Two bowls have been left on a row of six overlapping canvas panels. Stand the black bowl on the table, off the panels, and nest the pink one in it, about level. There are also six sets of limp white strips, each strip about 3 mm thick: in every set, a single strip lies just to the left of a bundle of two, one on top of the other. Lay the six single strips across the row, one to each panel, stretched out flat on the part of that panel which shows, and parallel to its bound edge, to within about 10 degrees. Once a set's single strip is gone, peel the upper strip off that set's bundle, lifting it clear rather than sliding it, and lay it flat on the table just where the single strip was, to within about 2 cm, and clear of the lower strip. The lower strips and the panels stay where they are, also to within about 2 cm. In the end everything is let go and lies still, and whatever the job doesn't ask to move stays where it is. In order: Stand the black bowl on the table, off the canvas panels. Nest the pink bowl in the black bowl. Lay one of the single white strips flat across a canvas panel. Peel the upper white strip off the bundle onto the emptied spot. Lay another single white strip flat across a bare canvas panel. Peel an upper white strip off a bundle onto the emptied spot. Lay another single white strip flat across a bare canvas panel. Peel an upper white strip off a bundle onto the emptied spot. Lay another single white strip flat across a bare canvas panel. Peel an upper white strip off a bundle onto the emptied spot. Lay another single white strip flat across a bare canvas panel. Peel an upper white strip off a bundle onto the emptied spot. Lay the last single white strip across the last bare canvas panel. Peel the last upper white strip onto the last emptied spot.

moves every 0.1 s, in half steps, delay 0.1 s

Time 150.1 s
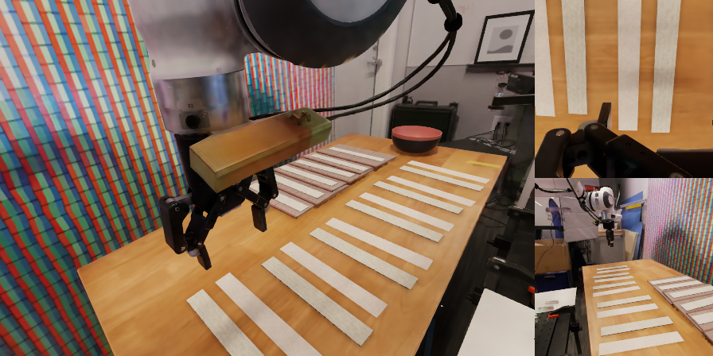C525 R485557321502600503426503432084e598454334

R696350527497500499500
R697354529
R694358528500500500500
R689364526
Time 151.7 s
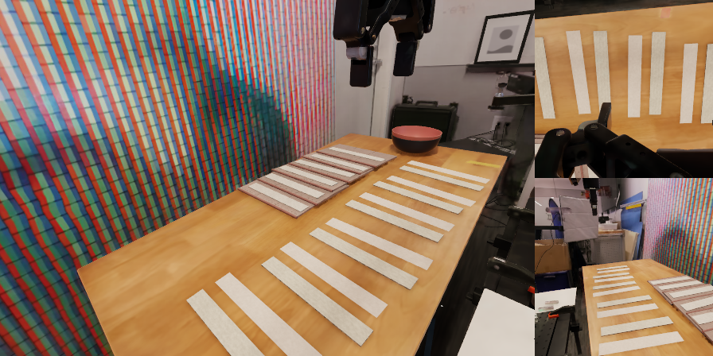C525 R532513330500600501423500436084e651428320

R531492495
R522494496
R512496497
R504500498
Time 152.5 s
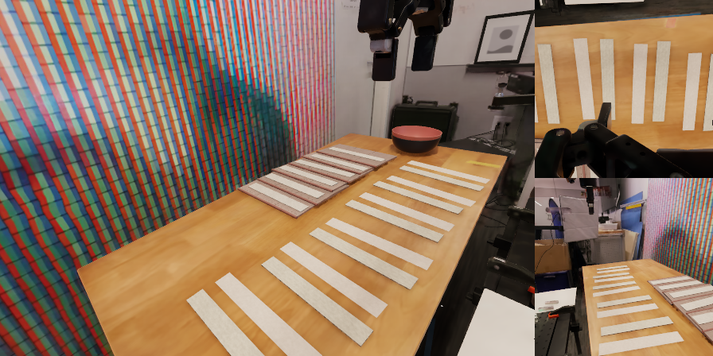C525 R537512330501600500424501435084e655428318

R493502499
R493502499
R493502499
R493502499
R493500499
R493498499
R493498499
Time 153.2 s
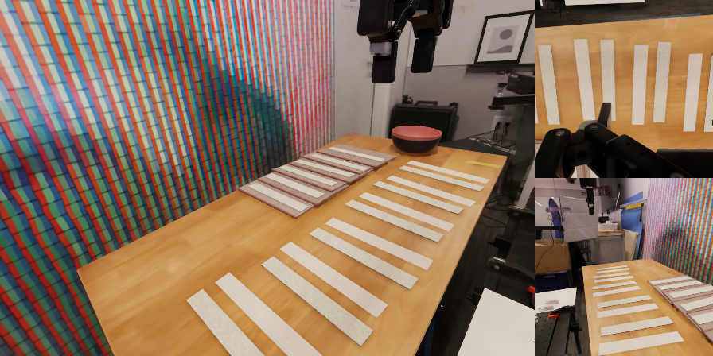C525 R536512330501600500424501435084e654428318

R493496499
R496498500
hold
hold
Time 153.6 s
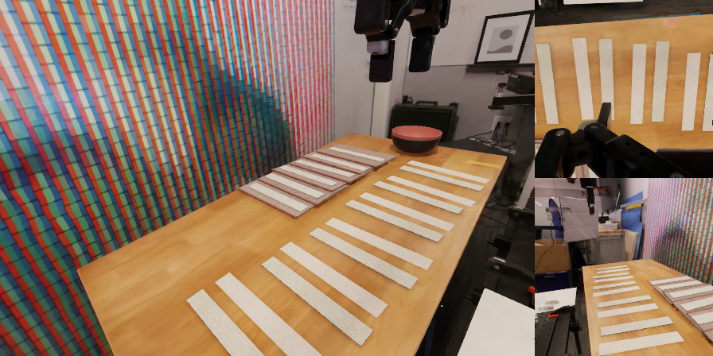C525 R536512330501600500424500435084e654428318

hold
hold
hold
hold
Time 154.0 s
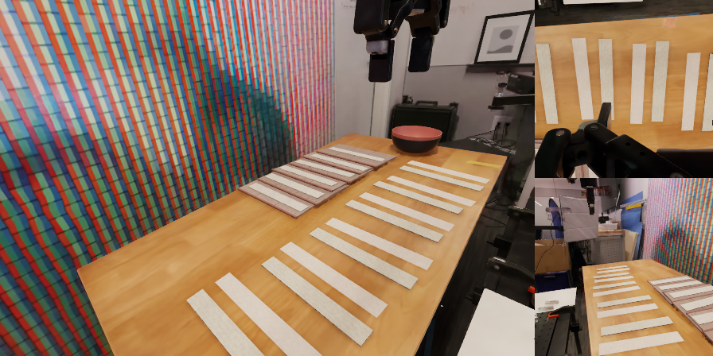C525 R536512330501600500424500435084e654428318

hold
hold
hold
hold
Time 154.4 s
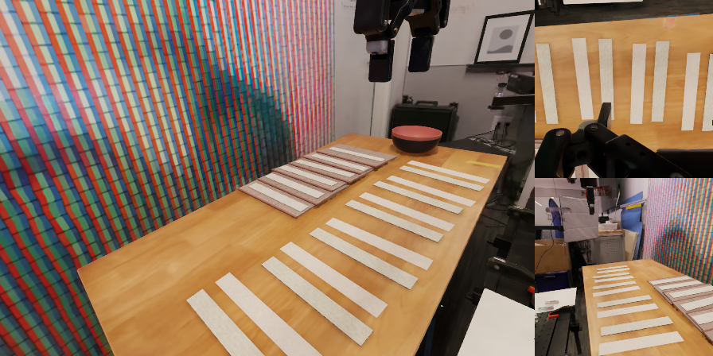C525 R536512330501600500424500435084e654428318

hold
hold
hold
hold
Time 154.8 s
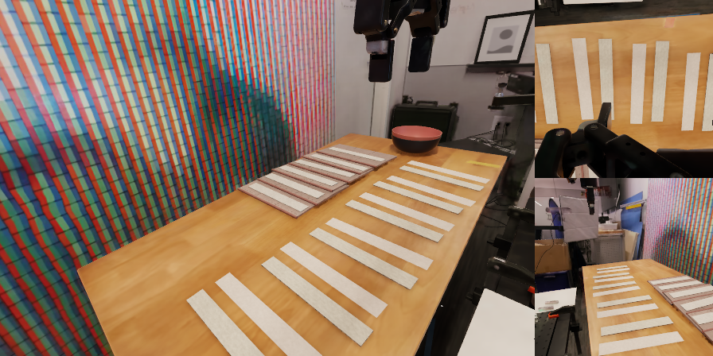C525 R536512330501600500424500435084e654428318

done
